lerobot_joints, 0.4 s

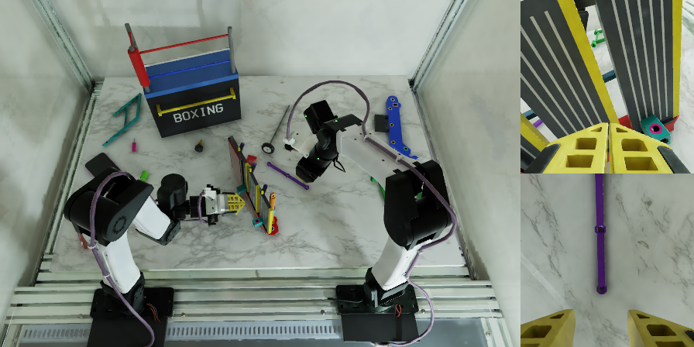R joints 23 100 75 -51 -7 -30, 332 -149 94, 16 20 -97, 80 -60 0, 33. L joints -25 105 18 71 55 30, 231 36 92, 13 -98 -15, -95 -9 -28, 0. Camera -170 -5 946, 50 -1 -87, -1 -100 1
{"right_j1.pos": 23.1, "right_j2.pos": 100.2, "right_j3.pos": 74.5, "right_j4.pos": -51.4, "right_j5.pos": -7.4, "right_j6.pos": -30.3, "right_grip.pos": 35, "left_j1.pos": -25.0, "left_j2.pos": 104.6, "left_j3.pos": 18.1, "left_j4.pos": 71.0, "left_j5.pos": 55.1, "left_j6.pos": 30.3, "left_grip.pos": 0}

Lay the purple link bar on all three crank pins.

{"right_j1.pos": 24.0, "right_j2.pos": 104.0, "right_j3.pos": 69.6, "right_j4.pos": -42.4, "right_j5.pos": -7.5, "right_j6.pos": -29.6, "right_grip.pos": 34, "left_j1.pos": -25.0, "left_j2.pos": 104.8, "left_j3.pos": 18.1, "left_j4.pos": 71.1, "left_j5.pos": 54.9, "left_j6.pos": 30.3, "left_grip.pos": 0}
